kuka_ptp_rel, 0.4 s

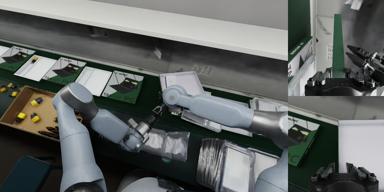R joints -135 -73 105 97 148 -20 62, 562 81 230, 53 16 -83, 35 -94 4, 29. L joints 146 52 -63 -121 147 -33 72, 511 53 204, 90 -43 -4, 10 10 99, 31. Camera 105 75 932, 50 15 -85, 28 -96 0

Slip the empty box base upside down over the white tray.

R: PTP_REL {A1 3.81, A2 7.54, A3 1.74, A4 9.56, A5 -0.96, A6 -3.54, A7 1.34}
R: GRIP(29.6)
L: PTP_REL {A1 4.22, A2 -1.72, A3 -2.38, A4 4.95, A5 1.94, A6 15.81, A7 0.85}
L: GRIP(17.2)
